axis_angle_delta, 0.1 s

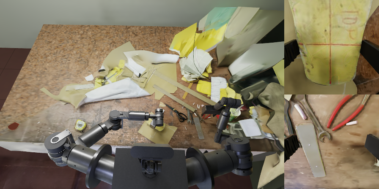R 422 -532 93, 2 2 -100, 0 -100 -2, 96. L 351 -76 43, 3 -1 -100, 86 -51 3, 87. Camera -116 38 1419, 48 1 -88, 3 -100 0

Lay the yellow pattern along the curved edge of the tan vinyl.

left position: -2.5 -1.7 0.0; rotation: 0.13 0.98 0.16 1.1; gripper: 7.7
